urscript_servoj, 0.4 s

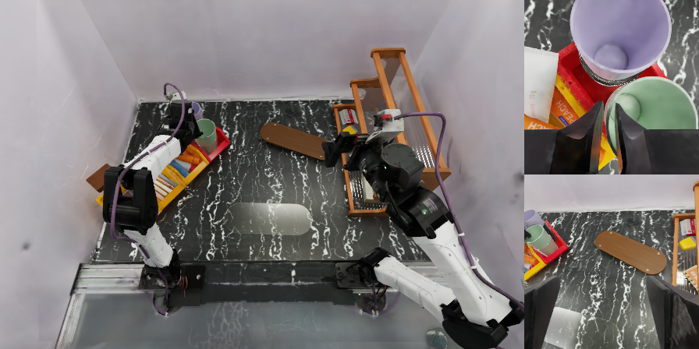R joints 34 44 63 -28 17 17, 250 -186 367, 95 27 -15, 23 -94 -24, 90. L joints -7 101 72 -9 -15 -19, 484 270 140, 80 15 -58, 26 -96 11, 8. Camera -176 2 947, 50 2 -86, 0 -100 -2
servoj([0.5904, 0.7750, 1.1067, -0.4957, 0.3003, 0.3033]) # right
rq_move(0) # right
servoj([-0.1285, 1.7630, 1.2598, -0.1542, -0.2617, -0.3312]) # left
rq_move(232) # left

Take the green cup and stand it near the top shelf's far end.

servoj([0.4631, 0.9433, 1.0556, -0.3147, -0.0418, 0.2001]) # right
servoj([-0.1447, 1.7268, 1.6154, -0.5648, -0.2416, -0.3691]) # left
rq_move(255) # left
